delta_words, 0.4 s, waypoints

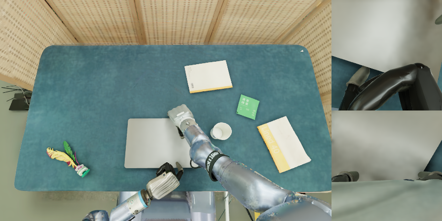R 45 686 98, -11 89 -45, -41 37 83, 95, tips -15 73 133, -26 160 142, -33 74 91, -46 78 77, -59 77 63. L 7 680 -64, 17 91 38, 88 -31 35, 60, tips 7 95 118, 20 145 134, 34 86 85, 42 90 62, 55 91 47. Camera 721, -1 97 25, 100 1 0

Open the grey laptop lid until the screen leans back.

R right 29 up 71 away 13 tipaway 9 cw 1 tipright 2 open 1t500500500i500500500 L left 4 up 25 away 10 ccw 2 tipright 1 close 3i500500500
